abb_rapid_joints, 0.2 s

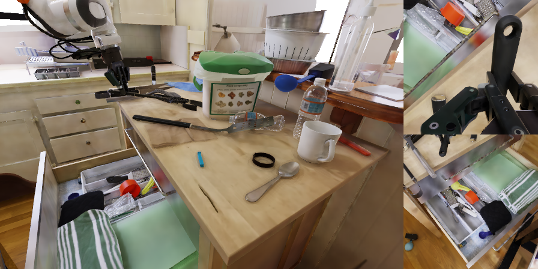R joints -8 12 26 -118 -24 130 92, 578 135 74, 12 -18 -98, 87 50 1, 23. Camera 197 -634 310, 66 58 -47, 68 -73 4
MoveAbsJ [-8.4,12.4,26.4,-118.1,-24.1,130.2,92.0], vmax, fine, tool0;
g_MoveTo 22.8;

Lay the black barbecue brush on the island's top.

MoveAbsJ [-8.7,16.9,25.6,-115.8,-26.6,131.7,90.1], vmax, fine, tool0;
g_MoveTo 0.0;
